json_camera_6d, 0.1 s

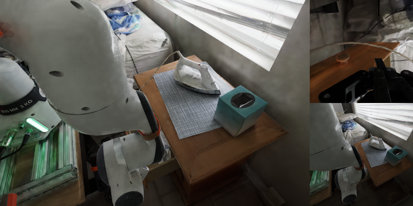R -153 184 695, -27 -17 95, -16 -96 -22, 0. Camera 561, -13 -67 -73
{"arm": {"position": [-0.153, 0.184, 0.695], "rotation": [-0.949, 0.209, -0.236, -0.158, -0.963, -0.217], "gripper": 0.000}}

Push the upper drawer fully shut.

{"arm": {"position": [-0.131, 0.213, 0.747], "rotation": [-0.961, 0.262, -0.087, -0.231, -0.936, -0.266], "gripper": 0.000}}
